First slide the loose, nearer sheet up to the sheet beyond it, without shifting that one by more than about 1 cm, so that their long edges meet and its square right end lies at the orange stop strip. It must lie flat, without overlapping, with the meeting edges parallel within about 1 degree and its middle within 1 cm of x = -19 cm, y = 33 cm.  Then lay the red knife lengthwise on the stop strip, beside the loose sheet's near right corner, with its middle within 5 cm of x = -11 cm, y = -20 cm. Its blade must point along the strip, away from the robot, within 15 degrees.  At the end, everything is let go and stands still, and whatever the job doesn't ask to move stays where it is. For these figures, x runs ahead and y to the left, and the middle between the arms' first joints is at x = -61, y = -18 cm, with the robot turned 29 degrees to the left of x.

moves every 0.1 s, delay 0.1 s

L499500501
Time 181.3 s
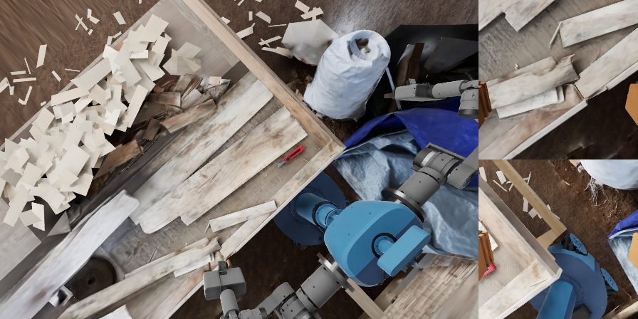C588 R659747325477596518597523502068 L481745159477595522597522505068

L497500502500501499500
L493500506500504498500
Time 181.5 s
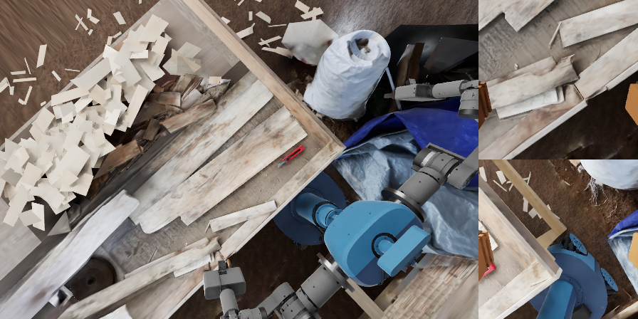C588 R659747325477596518597523502068 L481745159478595522598522504068

L490501510500506498500
L487502513501507497500
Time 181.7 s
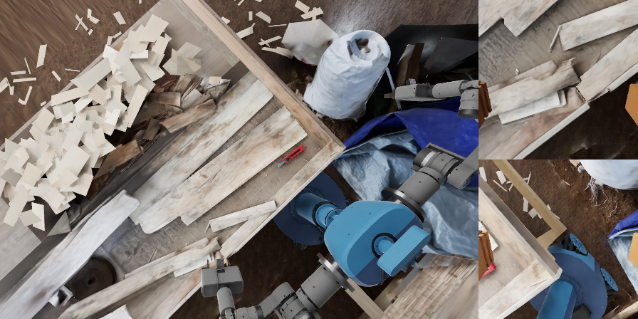C588 R659747325477596518597523502068 L479745161480595523598521500068

L482504516501508497500
L478506519501509497500
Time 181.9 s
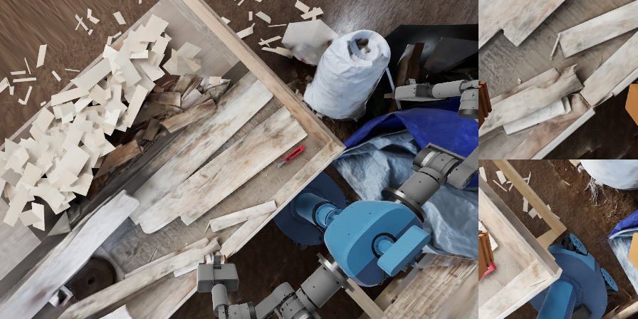C588 R659747325477596518597523502068 L475746166484595526598518491068

L476509522500509497500
L473513523500510498500
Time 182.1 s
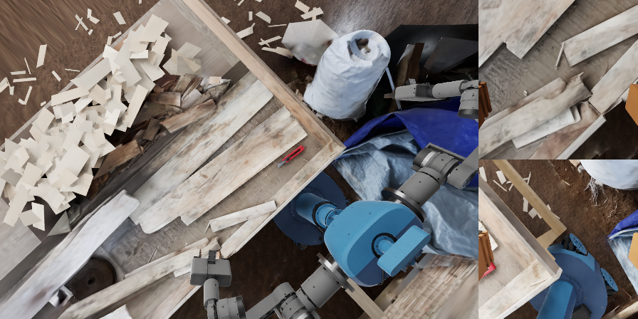C588 R659747325477596518597523502068 L471747170487595527597517485068

L470517523501511499500
L467521522501510499500
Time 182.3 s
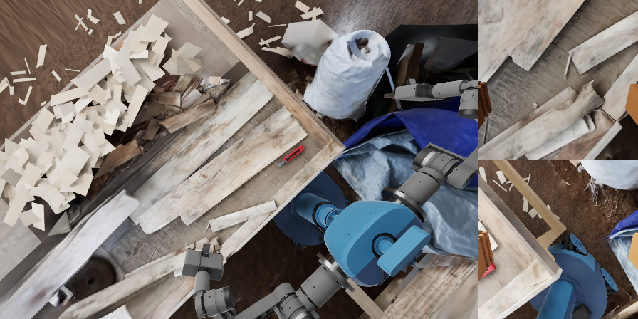C588 R659747325477596518597523502068 L465750176491595528596517476068

L465527521500511500500
L465532519499511501500
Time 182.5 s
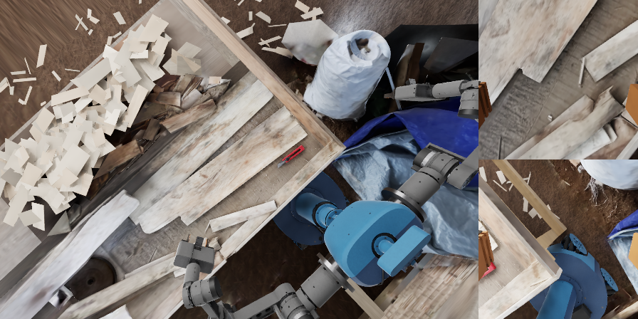C588 R659747325477596518597523502068 L457755181493595530593517468068

L464537517499510502500
L464541513499510502500
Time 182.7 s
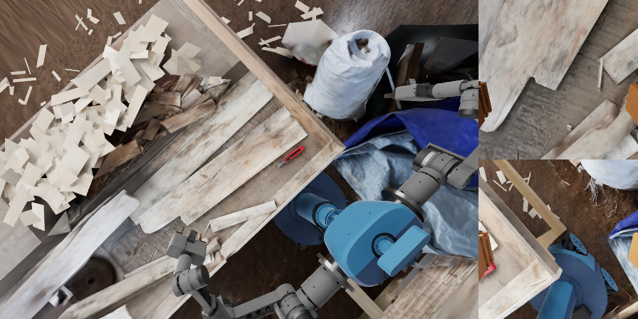C588 R659747325477596518597523502068 L447765187494595530588519457068

L465545509498510502500
L468547505496510503500
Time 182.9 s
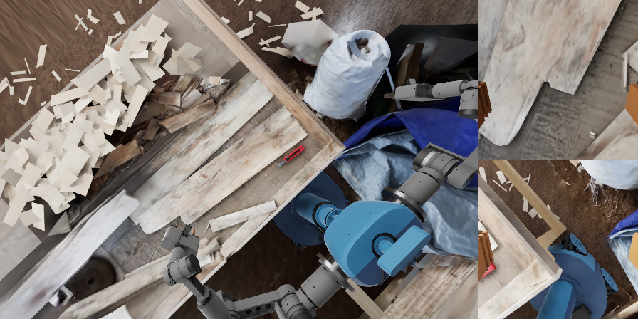C588 R659747325477596518597523502068 L441772189495595529585520451068

L471548500496510504500
L474549496496509504500
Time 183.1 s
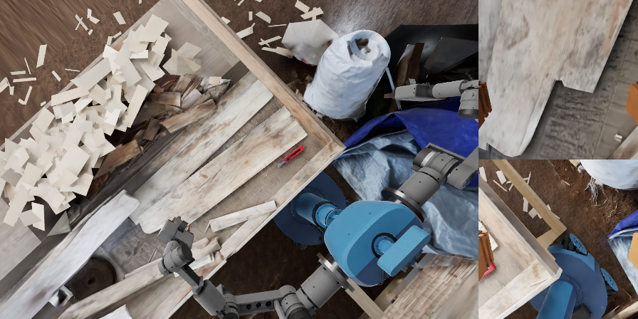C588 R659747325477596518597523502068 L433785190494596527578521441068

L477548492495509504500
L480546489494508504500
